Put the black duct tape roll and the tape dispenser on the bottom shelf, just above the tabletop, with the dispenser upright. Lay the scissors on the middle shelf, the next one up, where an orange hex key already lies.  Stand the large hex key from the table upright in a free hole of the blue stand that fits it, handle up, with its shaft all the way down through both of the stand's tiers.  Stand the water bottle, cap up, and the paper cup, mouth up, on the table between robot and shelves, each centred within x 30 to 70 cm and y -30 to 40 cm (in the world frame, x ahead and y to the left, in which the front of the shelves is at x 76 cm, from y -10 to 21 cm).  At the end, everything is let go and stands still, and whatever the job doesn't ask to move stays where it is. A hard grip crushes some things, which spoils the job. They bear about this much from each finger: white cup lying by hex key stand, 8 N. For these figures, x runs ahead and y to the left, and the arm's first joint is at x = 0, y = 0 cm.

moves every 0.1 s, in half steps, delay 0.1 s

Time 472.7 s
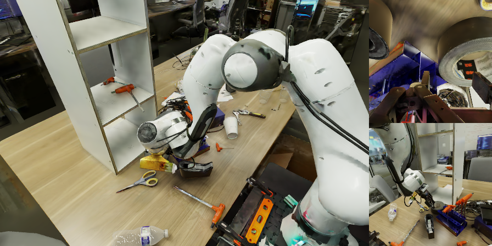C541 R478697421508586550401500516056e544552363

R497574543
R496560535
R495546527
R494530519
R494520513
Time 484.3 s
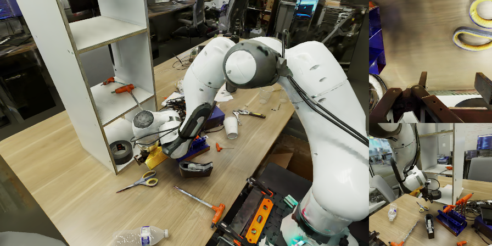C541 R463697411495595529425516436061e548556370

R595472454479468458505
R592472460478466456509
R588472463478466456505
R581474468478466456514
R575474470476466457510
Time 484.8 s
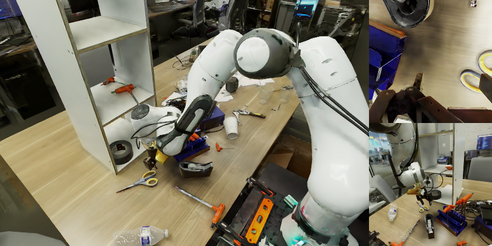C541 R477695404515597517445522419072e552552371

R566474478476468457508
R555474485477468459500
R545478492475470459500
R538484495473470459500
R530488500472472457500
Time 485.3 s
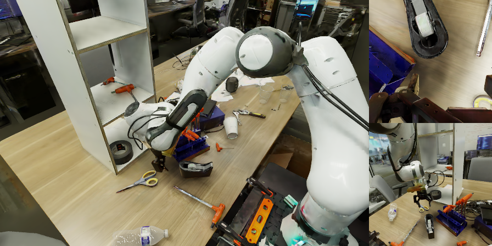C541 R488691400537592507469520407081e552553372

R525490505472472457500
R517490508475474459500
R513490510477476463500
R509492511482480468500
R508492515486482470500
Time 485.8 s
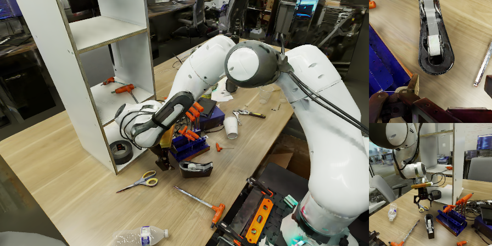C541 R494689400558582501491508401081e547561373

R510490519486482468500
R511488523488482467500
R505490520493488477500
R500492518500494486500
R502492516503498492500
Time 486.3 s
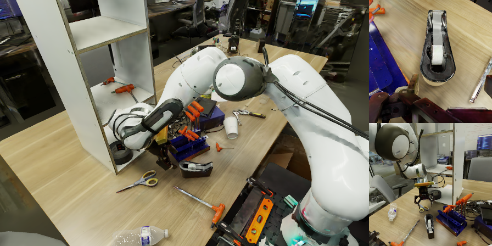C541 R495689401569572500502498400081e541569372

R504490518505500493500
R506488517505500493500
R506488515505500493500
R503492512505498493500
R501496508505498495500
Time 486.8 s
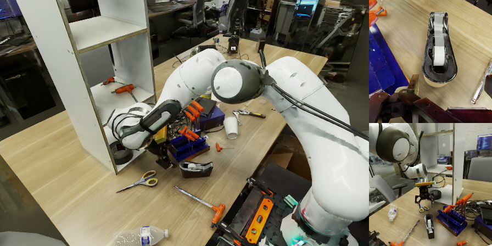C541 R495688402571571500502498400081e540571372

R501500506
R501500504
R502500504
hold
hold
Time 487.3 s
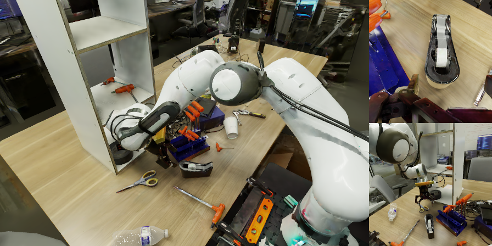C541 R495688403572569502504499400081e539572371

hold
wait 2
R520522501
R541542505500504502500
R545546504
R555560503
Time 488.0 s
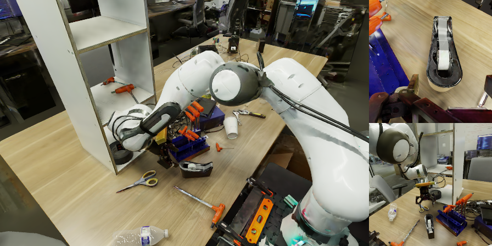C541 R498690404573568502503500400081e540572372

R561568502499502504500
R546554498
R550554496
R550552494
R539540493
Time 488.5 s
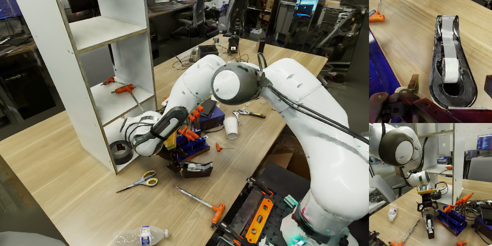C541 R507699405573568501501500400081e542574375

R533534492
R527530492
R521524493499500506500
R517522494499500506500
R517522492499500506500
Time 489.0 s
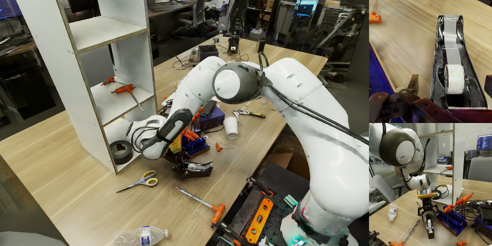C541 R512704406574568501501501400081e543574376

R515522492497500506500
R515520492497500506500
R515520492497500506500
R515520492497500506460
R515520492497500506460
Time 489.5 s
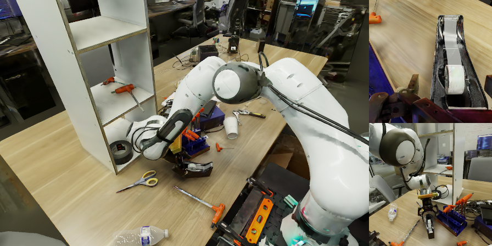C541 R512704406574568502501501400080e543574376

R515522490495500507460
R515520490495500507460
R513516492497500504460
R513516492497500504460
R513516492497500504460
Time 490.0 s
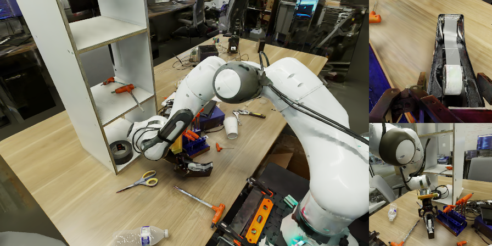C541 R513704406573568502501501400064e544574376

R513516492497500504490
R513516492497500504490
R513516492497500504490
R513516492497500504490
R513500492497500504490
R513484492497500504490
R513468492497500504490
R511452493
R509452491
R505454491
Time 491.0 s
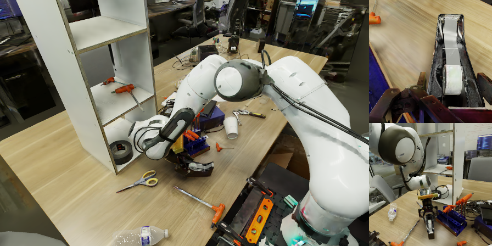C541 R514704406573569502501501400064e545572377

R500460488
R500466488
R500470486494502503490
R500472488
R501478494
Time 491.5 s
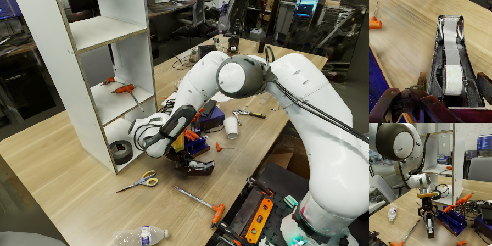C541 R514700405572569501501501400064e546569376

R502488498
hold
R500504498
R498506498
R496506501
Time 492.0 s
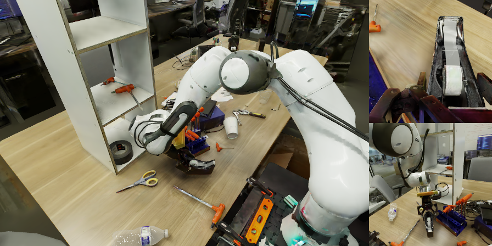C541 R515698404572569500501499400064e547567376

R496506501
R496506502
R496506502
R496506502
R496504502
R480490501502484498490
R464476501503468496490
R448460501507454493490
R440448504511444491490
R438436508512440486490
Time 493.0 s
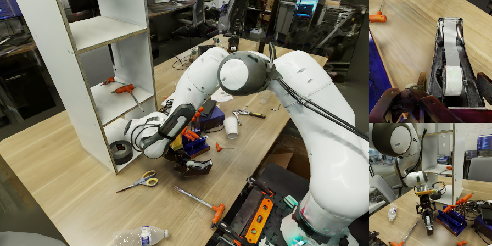C541 R510697403571570508513498401064e544566374

R441426510512440484490
R443424513512440484490
R444426517514442484490
R444430521514442486490
R444436523514442486490
